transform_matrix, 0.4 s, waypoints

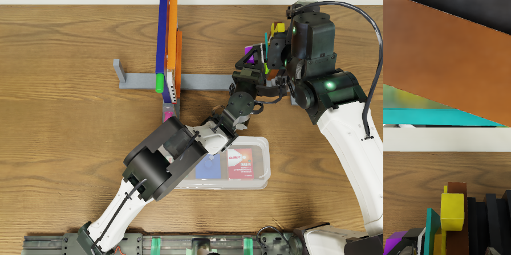R 437 -178 292, 82 -1 -57, -1 -100 0, 35. L 468 -143 174, 94 -32 12, 1 -32 -95, 48. Camera 22 31 890, 33 -1 -94, 0 -100 1
right matrix: 0.571 -0.011 0.821 0.437 -0.005 -1.000 -0.010 -0.178 0.821 0.002 -0.571 0.292; gripper: 0.035
left matrix: -0.341 0.014 0.940 0.468 -0.891 -0.323 -0.318 -0.143 0.299 -0.946 0.123 0.174; gripper: 0.048

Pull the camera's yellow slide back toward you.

right matrix: 0.570 -0.011 0.821 0.437 -0.005 -1.000 -0.010 -0.178 0.821 0.002 -0.570 0.292; gripper: 0.034
left matrix: -0.344 -0.004 0.939 0.468 -0.893 -0.308 -0.328 -0.144 0.291 -0.951 0.102 0.161; gripper: 0.036
